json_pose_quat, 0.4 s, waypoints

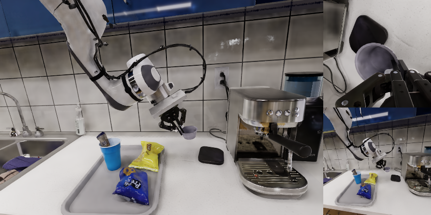R 611 -267 142, 18 -42 -89, -35 82 -46, 6. Camera -3 -337 414, 94 22 -25, 21 -97 -7
{"arm": {"position": [0.611, -0.267, 0.142], "rotation": [0.048, -0.197, 0.952, -0.231], "gripper": 0.006}}

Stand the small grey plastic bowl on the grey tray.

{"arm": {"position": [0.511, -0.109, 0.180], "rotation": [0.031, -0.188, 0.963, -0.192], "gripper": 0.000}}
